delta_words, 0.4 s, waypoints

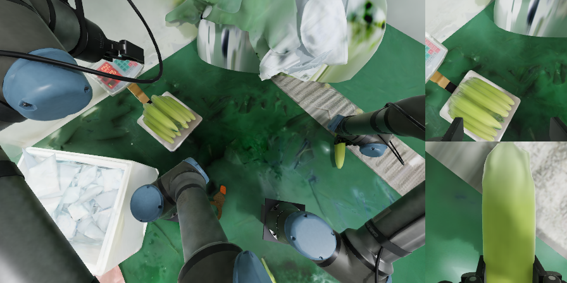R 679 963 271, -1 100 -1, 97 0 -23, 45. L -257 330 344, 6 87 50, 99 1 -15, 87. Camera 1003, -7 95 30, 100 8 0

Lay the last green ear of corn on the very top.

R up 37 away 1 tipaway 0 close 23 L right 0 tipaway 0
